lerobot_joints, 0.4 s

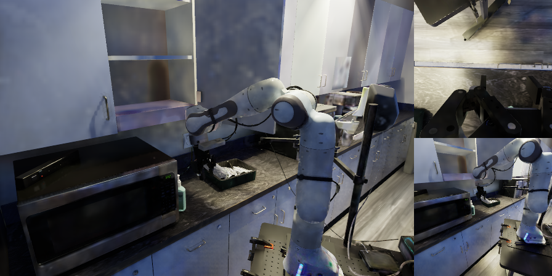R joints -5 3 -15 -115 2 103 9, 460 -161 435, -24 13 -96, 52 86 -1, 61. Camera 111 872 999, 30 -90 -32, -95 -32 0
{"j1.pos": -5.0, "j2.pos": 3.2, "j3.pos": -15.4, "j4.pos": -115.4, "j5.pos": 2.2, "j6.pos": 103.0, "j7.pos": 8.8, "grip.pos": 69}

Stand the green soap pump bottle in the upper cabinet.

{"j1.pos": -6.3, "j2.pos": -2.3, "j3.pos": -15.5, "j4.pos": -130.6, "j5.pos": 18.4, "j6.pos": 125.5, "j7.pos": -18.4, "grip.pos": 70}
